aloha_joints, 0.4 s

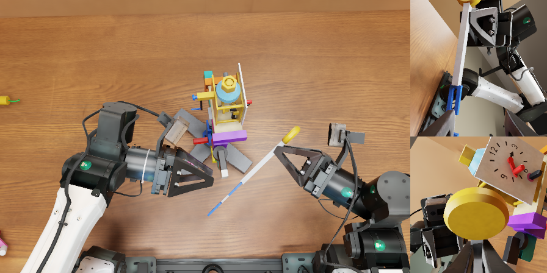R joints -1 29 24 1 -58 60, 208 -111 300, 55 83 -3, 39 -29 -87, 8. L joints -15 64 49 -37 82 -6, 166 30 295, -18 -98 -12, -53 -1 85, 42. Camera 21 36 913, 34 -1 -94, -2 -100 0
[-0.267, 1.122, 0.854, -0.654, 1.423, -0.105, 0.43, -0.025, 0.506, 0.419, 0.018, -1.004, 1.050, 0.09]

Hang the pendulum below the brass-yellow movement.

[-0.267, 1.123, 0.854, -0.656, 1.423, -0.105, 0.42, 0.121, 0.680, 0.335, 0.431, -1.068, 1.223, 0.00]
